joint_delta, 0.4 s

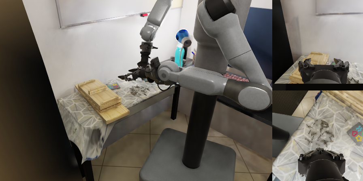R joints 41 69 -118 96 66 -18 -21, 417 -59 56, -1 23 -97, 99 17 3, 1. L joints 98 -74 -33 -129 -12 18 2, 410 200 211, 94 -18 -29, -17 -98 3, 89. Camera -87 1044 682, 39 -77 -51, -89 -45 0

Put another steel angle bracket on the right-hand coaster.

R541531395454287594405499
